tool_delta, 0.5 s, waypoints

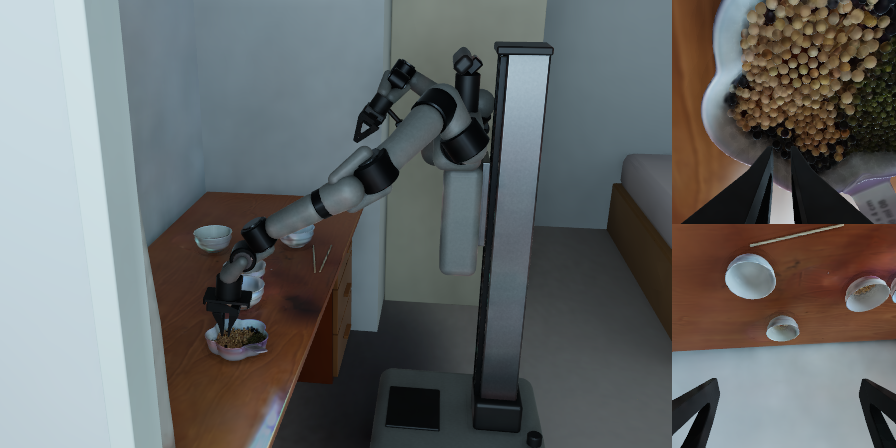R 66 475 2040, -56 83 0, -12 -8 -99, 89. L -249 787 1453, -11 99 -1, 99 11 0, 11. Camera 845, 0 34 94, 100 0 0

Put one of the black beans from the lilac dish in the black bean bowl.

L501502528500500500501
